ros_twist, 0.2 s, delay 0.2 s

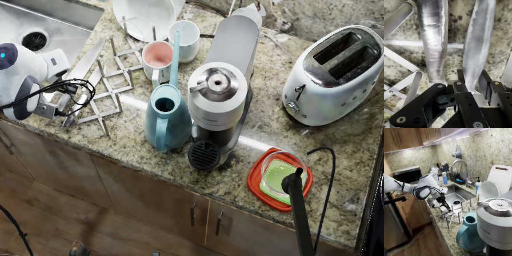R 689 204 23, 30 -16 -94, 30 95 -7, 25. Camera -27 -217 1256, 45 3 -89, 7 -100 0

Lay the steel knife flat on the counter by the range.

twist: {linear: {x: -0.056, y: 0.000, z: 0.222}, angular: {x: -0.10, y: 0.00, z: -0.09}}
gripper: {position: 0.000}
